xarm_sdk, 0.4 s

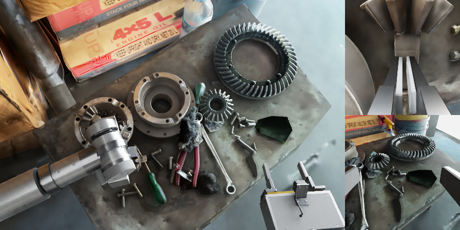R 366 -408 179, 93 1 -37, 0 -100 -3, 80. L 432 -8 55, 1 0 -100, -99 -17 -1, 4. Camera 246 -88 938, 33 -8 -94, -7 -100 6
right.set_servo_cartesian([366.4, -408.1, 179.4, -174.6, -68.3, -4.9])
right.set_gripper_position(850)
left.set_servo_cartesian([431.9, -7.8, 55.3, -179.5, -0.3, -80.1])
left.set_gripper_position(41)

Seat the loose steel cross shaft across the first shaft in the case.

right.set_servo_cartesian([366.4, -407.9, 179.7, -174.6, -68.3, -4.8])
right.set_gripper_position(843)
left.set_servo_cartesian([426.4, -8.7, 54.3, -179.8, 0.1, -80.1])
left.set_gripper_position(40)
